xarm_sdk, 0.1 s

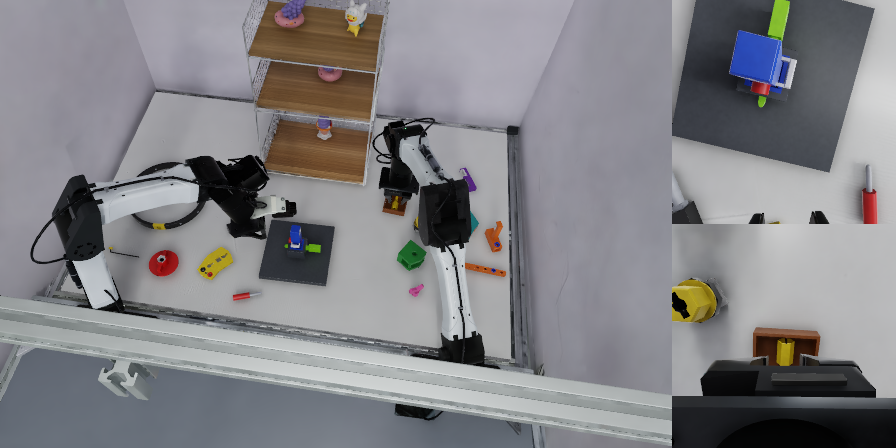R 446 -226 38, 1 0 -100, 3 100 0, 28. L 229 82 147, 9 -32 -94, -97 -25 0, 21. Camera -390 -180 1202, 53 7 -84, 15 -99 1
right.set_servo_cartesian([446.5, -225.7, 38.5, 179.9, 0.3, 178.3])
right.set_gripper_position(244)
left.set_servo_cartesian([228.8, 82.1, 146.6, -179.9, -19.4, -75.5])
left.set_gripper_position(179)

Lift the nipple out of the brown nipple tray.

right.set_servo_cartesian([447.6, -224.5, 29.7, 179.4, 0.9, 177.9])
right.set_gripper_position(245)
left.set_gripper_position(187)
